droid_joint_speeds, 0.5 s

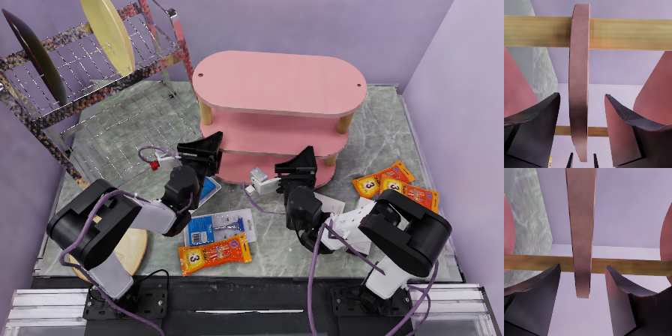R joints 50 93 24 67 50 -90, 330 -149 184, 100 -1 -2, 2 3 100, 50. L joints -37 96 28 67 -27 -89, 376 83 188, 99 -16 -1, 1 -1 100, 51. Camera -176 11 958, 52 -2 -85, -2 -100 1

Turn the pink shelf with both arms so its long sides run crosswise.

[-0.02, 0.02, 0.02, 0.00, -0.02, 0.01, 0.59, 0.00, 0.01, 0.00, 0.01, -0.01, -0.01, 0.59]
